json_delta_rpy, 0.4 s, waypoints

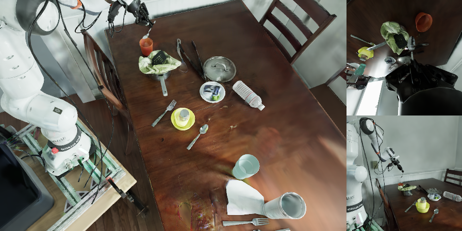R 613 140 279, 36 -41 -84, 76 65 1, 10. Camera 47 -571 1066, 33 32 -89, 71 -70 2

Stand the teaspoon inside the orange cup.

{"arm": {"position": {"x": 55.9, "y": 65.0, "z": -64.6}, "rotation": {"roll": -7.5, "pitch": -5.4, "yaw": 15.0}, "grip": 0.00}}
